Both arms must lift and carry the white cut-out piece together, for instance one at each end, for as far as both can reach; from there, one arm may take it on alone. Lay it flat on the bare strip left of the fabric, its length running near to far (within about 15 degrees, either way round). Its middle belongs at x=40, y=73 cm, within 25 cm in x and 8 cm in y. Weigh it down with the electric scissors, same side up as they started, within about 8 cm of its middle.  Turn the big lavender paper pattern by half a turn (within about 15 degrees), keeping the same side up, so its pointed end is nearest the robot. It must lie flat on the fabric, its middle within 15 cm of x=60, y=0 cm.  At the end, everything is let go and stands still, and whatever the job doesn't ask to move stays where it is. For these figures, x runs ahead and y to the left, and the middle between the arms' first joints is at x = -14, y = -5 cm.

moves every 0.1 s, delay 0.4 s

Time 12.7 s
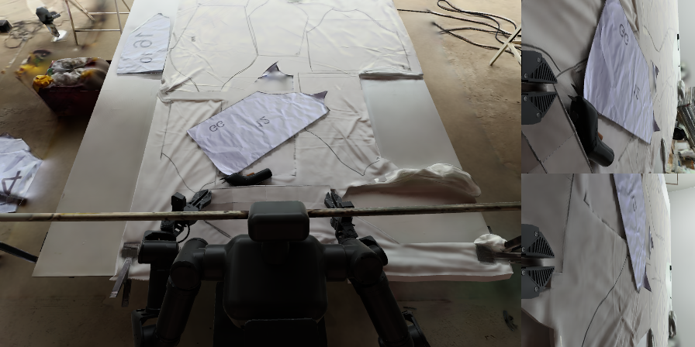C560 R574785392488537592599500513011e602749249 L444774388539539583590500457011e423761252

R490443514517500503490 L491460506515500492490
R488439515516500503490e503516518 L489454511515500492490e493506512
R487439516515501503490e505518523 L487451513515501492490e484506517
R483440517514500502490 L485451516514501494490
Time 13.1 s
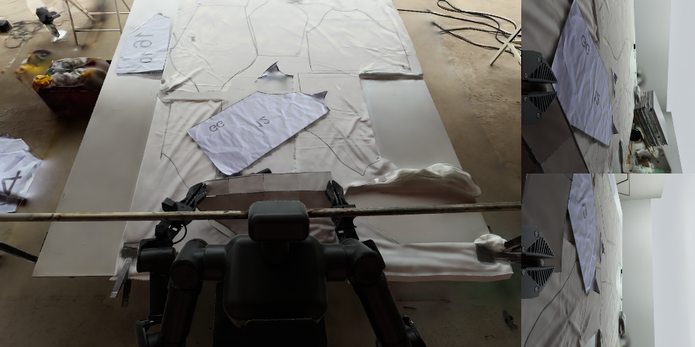C560 R571761397485507599599499515010e600751250 L439758391540514591592501460011e427761250

R481441516513499502491 L484450517513501494490
R478443517512499502491 L480449518513501494490
R474446517511500502491 L476452518512501494490
R469460515508500502491 L472468512508501496490e483504525
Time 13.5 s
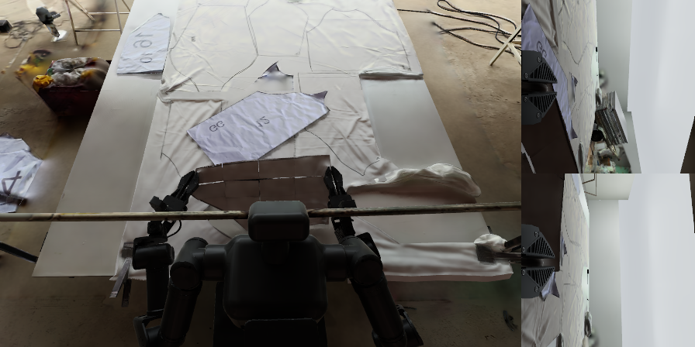C560 R566743403486492599599500514010e600757257 L434742396540494592592500460011e424764256

R465472512506499501491 L469483506504501498490e484499516
R466481510504499501491 L469491504502501498490
R466486507503499502491 L468494502
R464489504503499502491 L466497500501500499490
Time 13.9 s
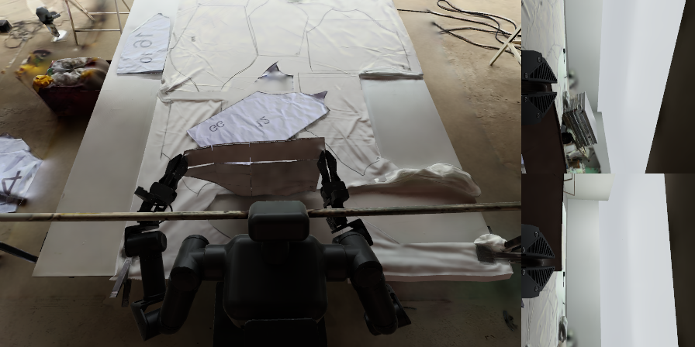C560 R555726410486481597599499514009e598767272 L422725403539478589592500460011e418768268

R463491504503498501491 L465498499
R463492504502498501491e488509528 L465498499
R463491503e488508529 L465498499501500499490
R463490502502499501491 L465498499
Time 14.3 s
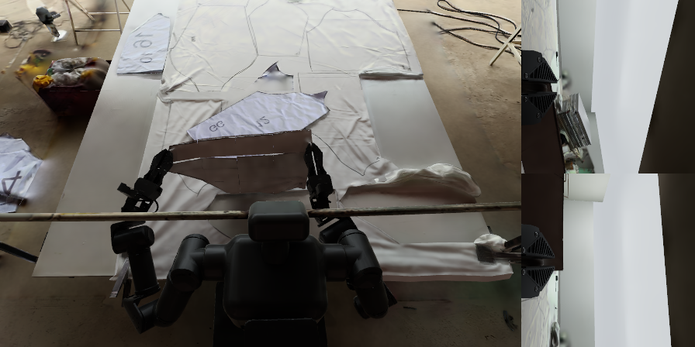C560 R543724413486479597599499514009e593772283 L410723404539477589592500460011e413767272

R463490503502498502491 L466498499501499499490
R463491504502498502491 L466498499
R464491505502498501491e486503530 L467498498501499499490
R464493507502498501491e489501533 L469499498
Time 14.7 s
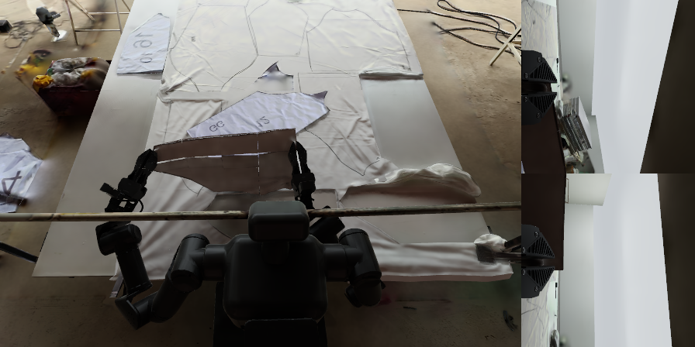C560 R528725415484480597599499516009e587776293 L395723404538477590592500462011e408765276

R465493510502497501491 L471500498500499499490
R466495511501497501491 L473501499500498499490e495499510
R471503513498496501491 L479506498499498500490e499501507
R475512516496496500491e497496526 L483512497499498500490
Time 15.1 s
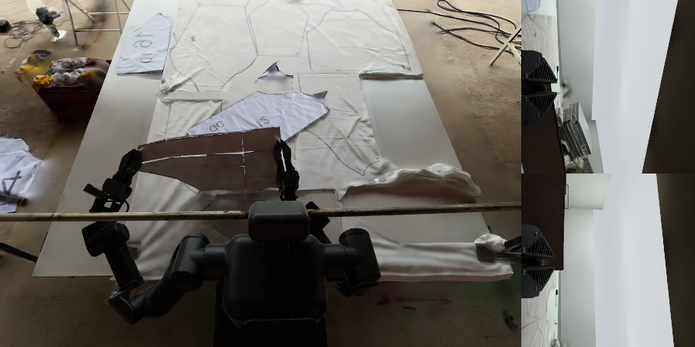C560 R512725418482480596598499519009e579777303 L379724404534477591594500465011e404763280

R478515518495496500491e503495528 L486515497498498500490
R480516518496495498491 L489517497497498500490
R482519517495495499491 L491519497496497500490
R483522517494495499491 L491520497496497500490
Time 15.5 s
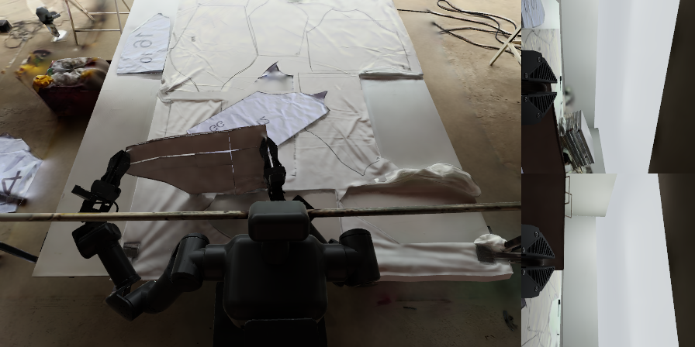C560 R502730423478484596597500523009e575777311 L370726404530480593595501469011e403762281

R485522518493496499491e502494522 L491521496496497500490
R486523518493496498491e504492525 L490522496496497500490
R487522518494496497491 L490522496495496500490
R484524517493496497491 L490522496495496500490
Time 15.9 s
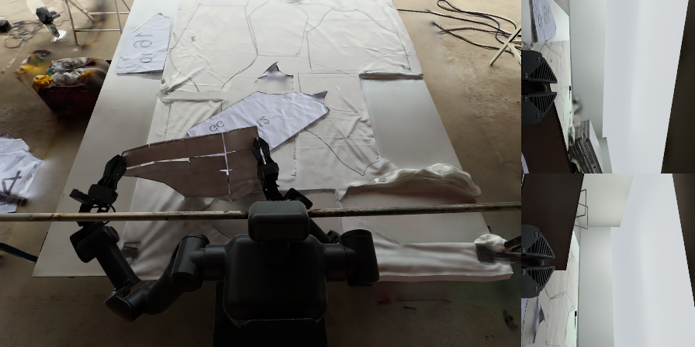C560 R493741431470495595595500530009e574775319 L364734403525486596597501475011e403762280

R484524518493496497491e497492522 L490522495495496500490
R485522519494496498491e500490525 L490522495495496499490
R485521519494496497491 L490522494493496499490
R483523518493496496491 L489522493492495500490
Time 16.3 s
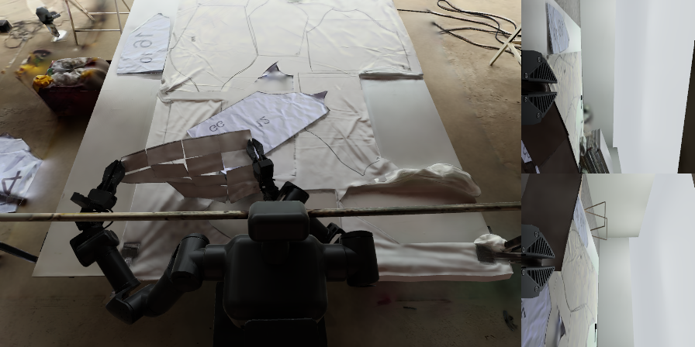C560 R487751436465506593593500535010e574773326 L360741402520491598598501480011e403762278

R482523517493496496491 L488520493493495500490
R483525518493496496490e494486525 L489520491492495500490
R484527517492496496490e496483527 L490522489491495500490
R487522517494497495490 L493519490491496500490
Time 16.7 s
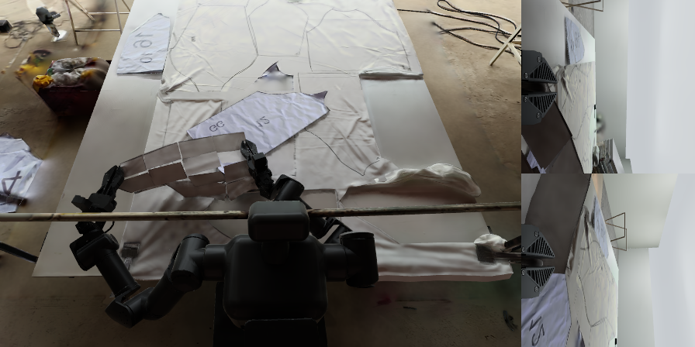C560 R478761442458517589591500542010e571770333 L356749400514500599599501486011e404761275

R488507511497497498491 L500510495495498499490
R489505509497498499491 L501506496496499500490
R490507508497498498491e499486518 L501508495496499499490
R490506508497497499491e501485519 L501507495496499499490
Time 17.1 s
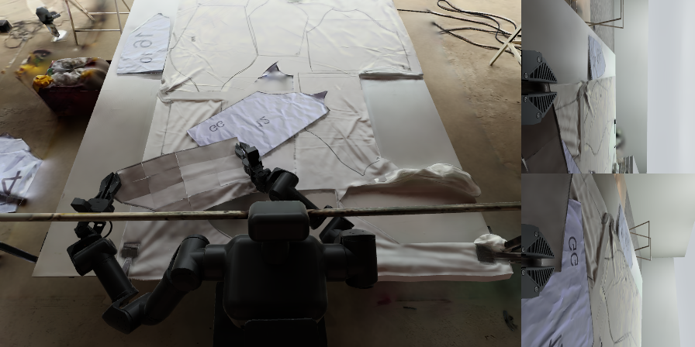C560 R472774448455530584588500547010e568765341 L350757396505513599600500495011e404759271

R494502509499498498491 L503505497497500499490
R495502507499499499491 L504504498498500500490
R494501505 L503504498498500500490
R495500504500499500491e503489512 L504503498
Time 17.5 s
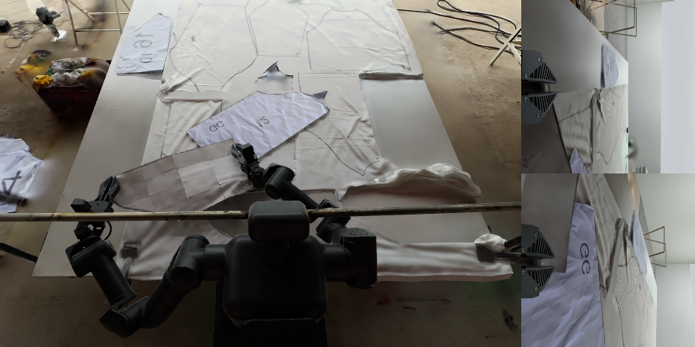C560 R467779450453536580586500551010e565762346 L348760394501519598600500499011e404758269

R496498504500499500491e505487514 L504503499499501499490
R498497506500499499491 L505503499499501499490
R498498505 L504502499499501499490
R497499504500499500491 L504502499499501499490
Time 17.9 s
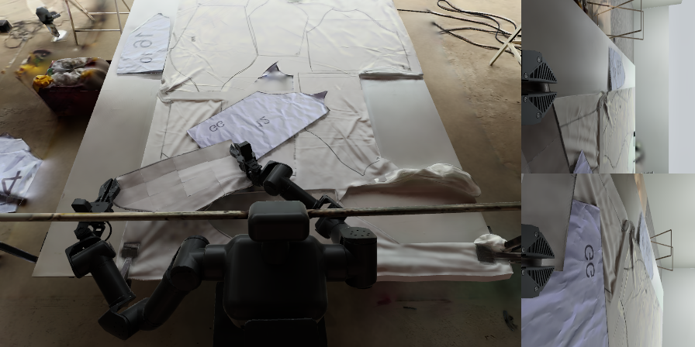C560 R465782451452539578585501552010e565758350 L348762393500522597600501500011e404757267

R497498503e503492508 L504501500
R499496503e504492508 L504500500
R501495503 L505499501
R501496503 L505499501
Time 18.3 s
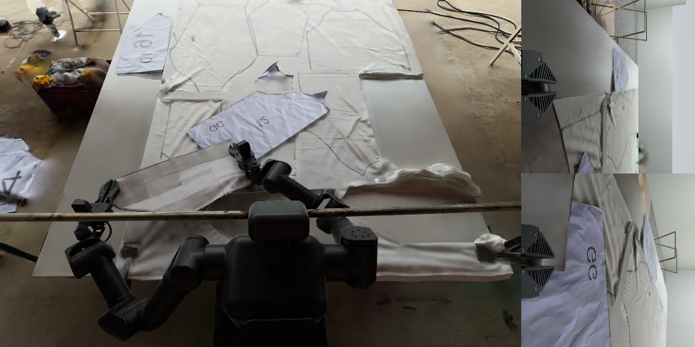C560 R464783452452541577585500553009e565756352 L347763393499524597600500501011e404757267

R501496503 L505499501
R501496503 L505499501
R501497502 L505500501
R501498501 L504500501
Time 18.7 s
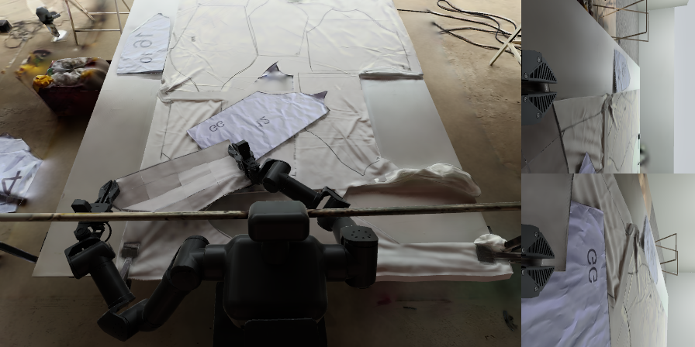C560 R463783452451541577584500554009e566754354 L347763393499524597600500501011e404757267

L503500501
L502500500
hold
hold
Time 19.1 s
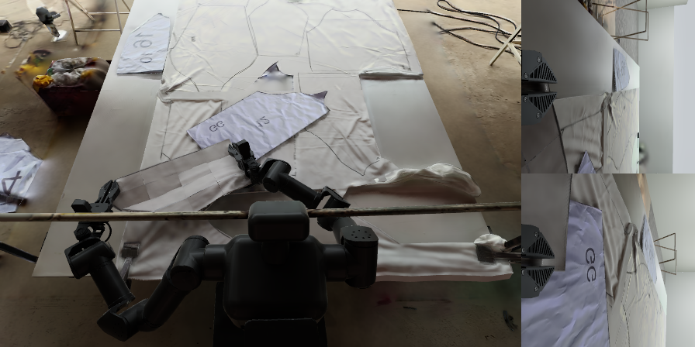C560 R464782453451540577585500553009e566754354 L348763393500524597600500500011e404757267

hold
hold
hold
hold
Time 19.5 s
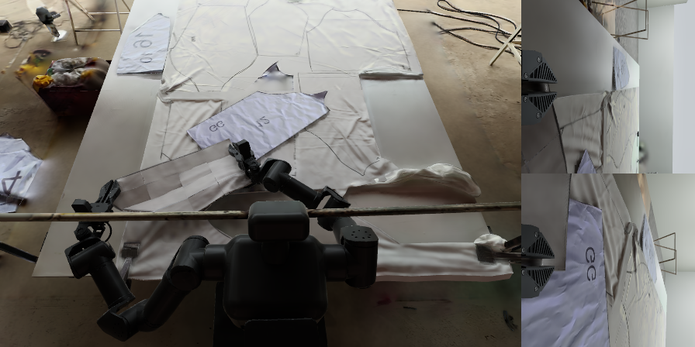C560 R464782453451540578585500553009e566754354 L348763393500524597600500500011e404757267

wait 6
R499500500500500500535
R500500500500500500535
R499500500499500500530
R499500499499500500514
R499499500500500500505
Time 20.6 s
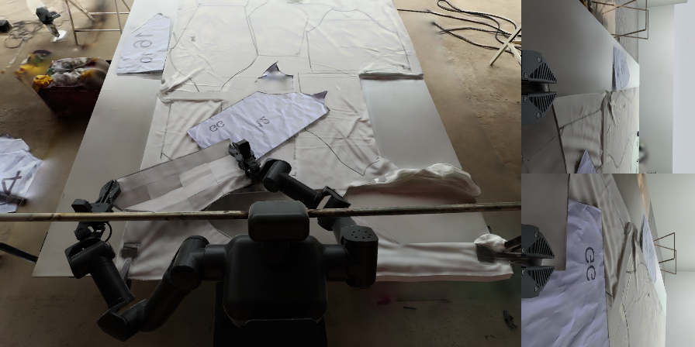C560 R464782453451540578585500553013e566754354 L348763393500524597600500500011e404757267

R498500499
R498500499
R498500499
R505488493504499503500 L487501498499496500490
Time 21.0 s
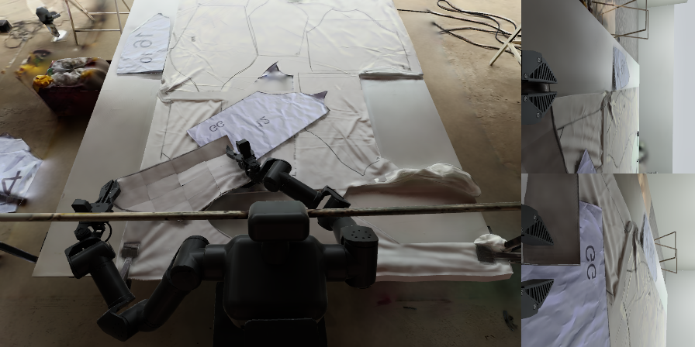C560 R465782453452541578585500553042e566754354 L348763393500524597600500500010e404757267

R511475488508499505500 L473502496498493500490
R513479489507500504500 L475501497499494500490
R516486484501502502500 L478500497499494500490
R521487479496503502500 L478502497499493500490
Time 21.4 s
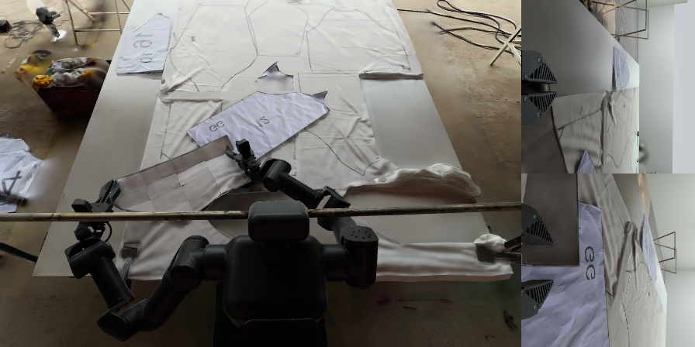C560 R464779452451538578585500553043e568755353 L347763392499525597600500501010e403757267

R524483477494503502500 L476500496499493500490
R517488485496502501500e517497500 L485501497499496500490
R517490484495503501500e515498499 L485500497499496500490
R523491479493505501500 L482502497499494500490
